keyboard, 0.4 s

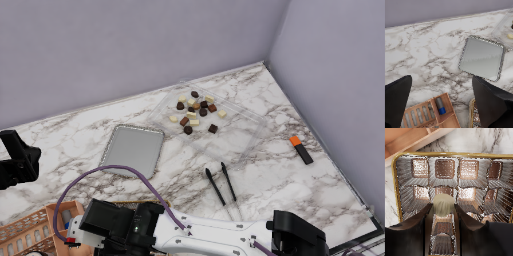R -171 683 82, -51 86 -4, -5 1 100, 27. L -350 430 208, -13 42 90, 99 -1 14, 87. Camera 765, 0 85 53, 100 0 0

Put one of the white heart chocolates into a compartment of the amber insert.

R> f2 x12
